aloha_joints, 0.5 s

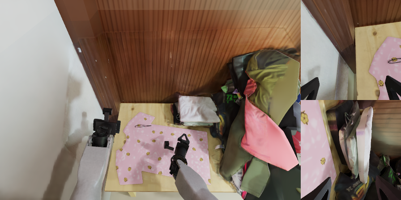R joints 0 -9 32 68 56 -41 -21, 568 -139 115, 91 -31 -26, 25 -9 96, 60. L joints -6 9 0 -98 0 39 0, 600 298 254, 80 9 -59, -1 -99 -17, 89. Torso joints -65. Base. Camera 159 59 971, 64 1 -77, 1 -100 0
[-0.100, 0.166, 0.004, -1.710, -0.006, 0.686, -0.004, 0.99, 0.000, -0.151, 0.550, 1.186, 0.979, -0.720, -0.370, 0.67, -0.065, 0.000, 0.000, 0.000]

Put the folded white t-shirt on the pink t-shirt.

[-0.100, 0.166, 0.004, -1.710, -0.006, 0.686, -0.004, 0.99, 0.000, -0.151, 0.550, 1.186, 0.979, -0.720, -0.370, 0.66, -0.065, 0.025, 0.003, 0.000]
